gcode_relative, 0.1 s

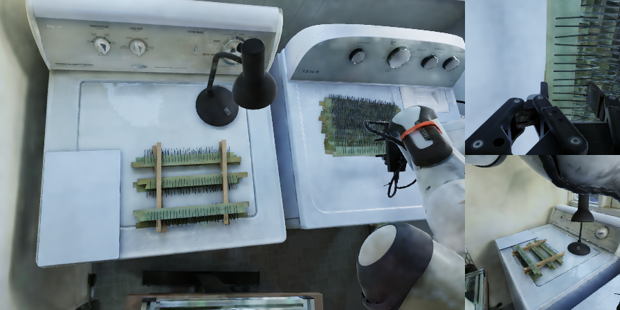R 560 -434 77, 19 0 -98, 98 10 19, 47. Camera 278 222 875, 26 -20 -95, 2 -98 21

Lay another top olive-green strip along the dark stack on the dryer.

G91 G1 X0.1 Y0.8 Z-0.3 A0.0 B0.0 C0.0 S7.4
